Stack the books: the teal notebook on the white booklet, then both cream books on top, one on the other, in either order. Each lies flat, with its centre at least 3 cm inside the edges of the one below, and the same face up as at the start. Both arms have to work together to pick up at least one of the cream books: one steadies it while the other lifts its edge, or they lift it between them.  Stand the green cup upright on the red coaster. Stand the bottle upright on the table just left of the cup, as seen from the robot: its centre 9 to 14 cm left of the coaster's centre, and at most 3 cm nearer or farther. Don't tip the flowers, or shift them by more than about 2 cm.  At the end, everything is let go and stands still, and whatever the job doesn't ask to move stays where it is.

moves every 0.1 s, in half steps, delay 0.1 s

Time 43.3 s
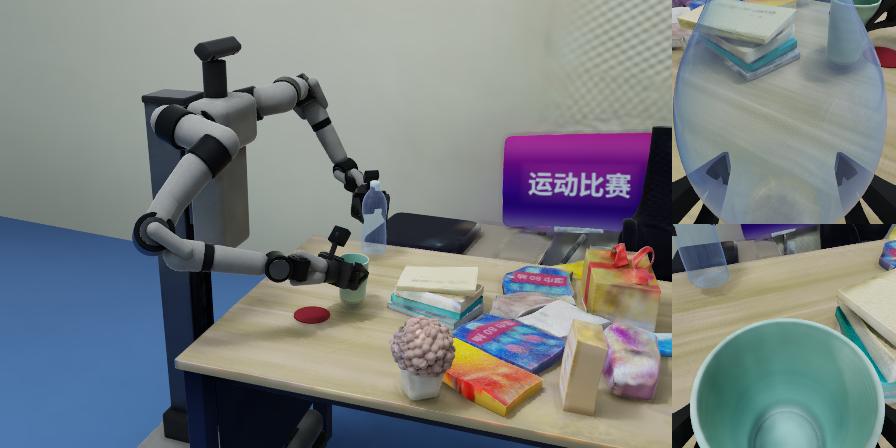C520 R512692682559532574578502437075e400647630 L527685756516536408401500483067e472600816

hold
hold
R495498497499498498500 L493498483
R487498493500494500500 L486498469
R469496489500486500500 L466496431501498502500
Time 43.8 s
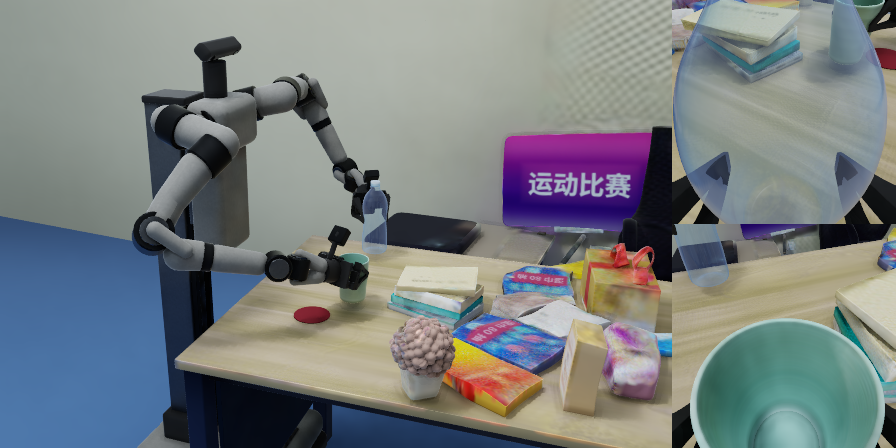C520 R512691681560532574578501437075e400646629 L527684755517535408402501482067e472600816

R454494487500480500500 L456494405
R447496483500478500500 L447490384500498500500
R441502487501476502500 L452490385499496498500
R440508483501476504500 L445492377497498499500
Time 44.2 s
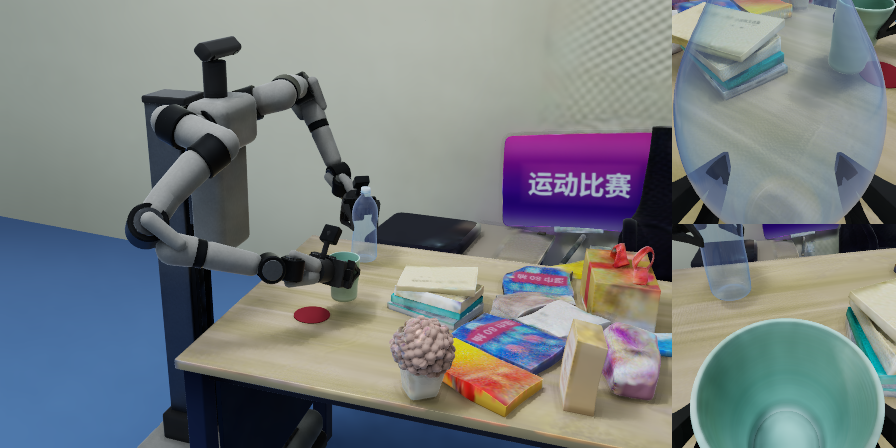C520 R505689677551531580585499447075e398640625 L519684737520537409402500478067e472600816

R442508480501478504500 L446496379499498498500
R443514478499478504500 L446498379499498498500
R444514480499476503500 L446496379497498499500
R447518479501478502500 L450500386497498499500
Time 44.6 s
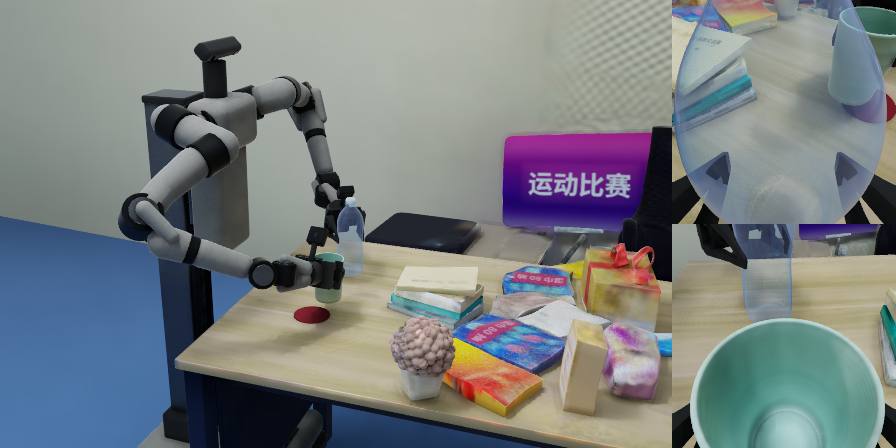C520 R495688674537531587592500461075e396634622 L508684714523537410403500475067e474608814

R450520480501480502500 L451504390497498499500
R455528484501484504500 L455514409
R463532488501486502500 L461518420496500499500
R475534493501492502500 L476524451
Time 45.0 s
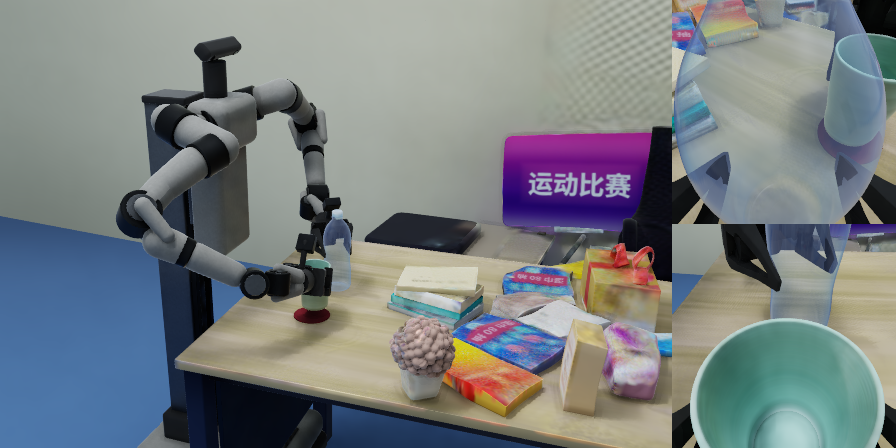C520 R487692670526532591596500473075e396633621 L500686695525536410404500473067e476622808

R484532501 L485526473
R489524504 L495518491
R490518503 L497512497e484524503
R491512505 L499504496e485518505
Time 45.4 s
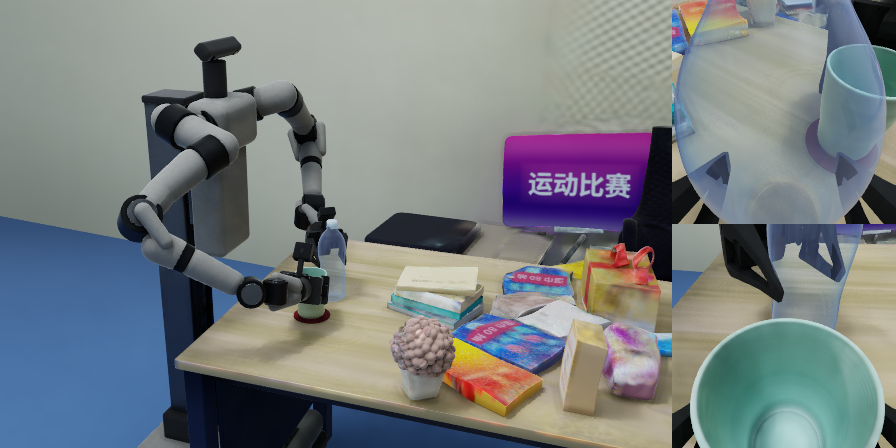C520 R485696669525532592597500474075e395635623 L498690690526535410404500472067e476629805

R491510505 L491506499
R491508505501496502516 L489504499503502501524
R490508503501496502516 L492504500503502501524
R490508503501498502511 L492502500500502500515
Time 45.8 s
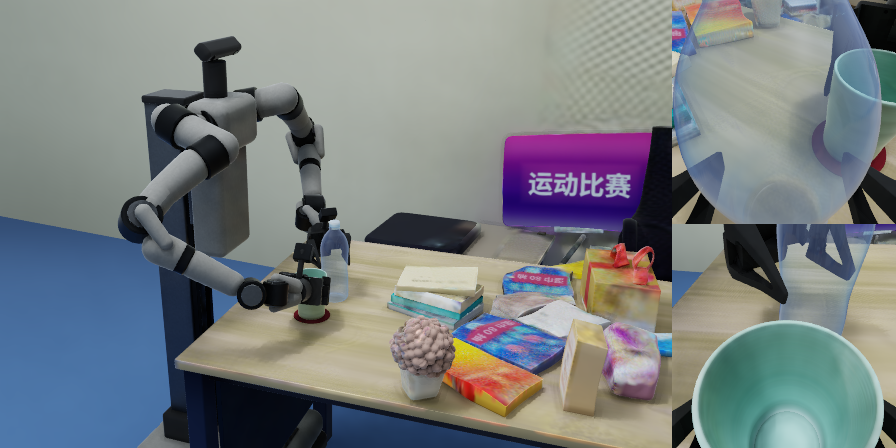C520 R485696669524531592597500474084e396636623 L499691690527535410404501471081e475631805

R490508503 L494500500
R491500492 L495496510
R488496481 L493490519e485490519
R484486457 L486482544e481466533
